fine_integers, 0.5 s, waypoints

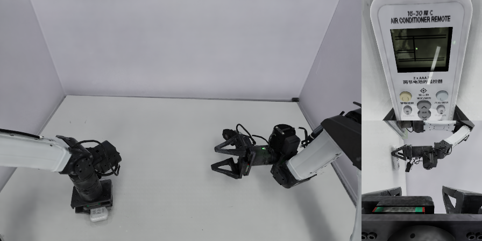R 274 -106 152, -13 99 1, 1 -1 100, 76. L 191 234 15, 2 -3 -100, 21 -98 3, 50. Camera -165 1 671, 76 0 -66, 1 -100 2
27446,-10583,15162,1302,-21481,-21600,7601,19106,23389,1513,30952,3363,293,4969

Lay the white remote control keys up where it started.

27447,-10582,15161,1325,-21490,-21610,7626,19074,23198,1402,30918,3386,264,8776
